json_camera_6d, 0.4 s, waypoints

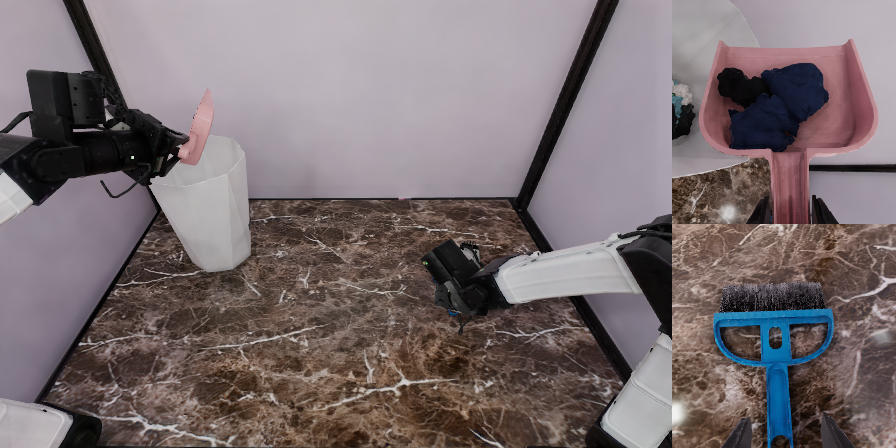R 274 153 779, 25 15 96, 94 18 -28, 40. L -273 -139 612, 34 -28 90, 46 -78 -42, 23. Camera 676, -1 -76 -65
{"right": {"position": [0.274, 0.153, 0.779], "rotation": [0.209, -0.974, 0.093, 0.944, 0.176, -0.278], "gripper": 0.040}, "left": {"position": [-0.273, -0.139, 0.612], "rotation": [-0.821, -0.555, 0.136, 0.461, -0.784, -0.415], "gripper": 0.023}}

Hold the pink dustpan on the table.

{"right": {"position": [0.275, 0.129, 0.760], "rotation": [0.228, -0.973, 0.032, 0.935, 0.210, -0.286], "gripper": 0.040}, "left": {"position": [-0.285, -0.174, 0.603], "rotation": [-0.891, -0.049, 0.451, -0.129, -0.926, -0.355], "gripper": 0.000}}
